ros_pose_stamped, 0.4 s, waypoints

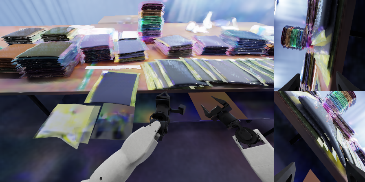R 569 -332 41, 95 32 -3, 24 -62 75, 68. L 592 -96 66, 94 -34 -8, -14 -16 -98, 48. Base. Head 0 44. Camera 158 56 513, 73 1 -68, 0 -100 -2
right_pose: {position: {x: 0.5695, y: -0.3324, z: 0.0406}, orientation: {x: 0.597, y: 0.399, z: 0.673, w: 0.178}}
right_gripper: {position: 0.0680}
left_pose: {position: {x: 0.5922, y: -0.0963, z: 0.0656}, orientation: {x: -0.481, y: 0.554, z: -0.592, w: 0.333}}
left_gripper: {position: 0.0480}
base: {forward: 0.0000, left: 0.0000, turn_left: 0.000}
head: {pan: 0.000, tilt: 0.764}

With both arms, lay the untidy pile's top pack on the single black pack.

right_pose: {position: {x: 0.6137, y: -0.3560, z: 0.0390}, orientation: {x: 0.489, y: 0.506, z: 0.665, w: 0.251}}
right_gripper: {position: 0.0602}
left_pose: {position: {x: 0.6436, y: -0.1757, z: 0.0614}, orientation: {x: -0.384, y: 0.621, z: -0.558, w: 0.396}}
left_gripper: {position: 0.0410}
base: {forward: 0.0003, left: 0.0000, turn_left: 0.000}
